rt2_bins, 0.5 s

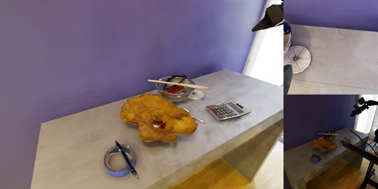R 358 36 323, 75 6 -66, 6 -100 -2, 86. Camera 67 745 405, 75 -42 -51, -51 -86 -5

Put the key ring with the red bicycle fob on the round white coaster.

0 126 222 86 140 157 156 52
